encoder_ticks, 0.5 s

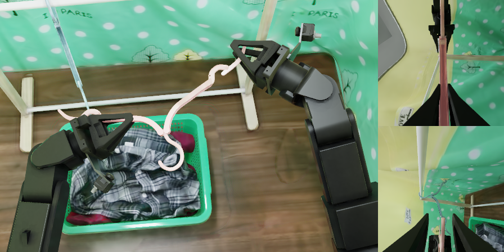R joints -26 11 9 -100 -90 -28 42, 543 -96 411, 70 71 -8, 12 -23 -97, 33. L joints 19 -25 -20 81 -50 8 60, 459 124 347, 27 -93 24, 12 -22 -97, 9. Camera 89 59 1156, 39 -5 -92, -14 -99 0
1755,2175,2148,913,1022,1727,2522,33,2262,1759,1824,2974,1480,2137,2735,9

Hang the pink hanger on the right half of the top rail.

1778,2194,2126,877,1012,1719,2545,36,2262,1759,1825,2974,1480,2137,2735,0
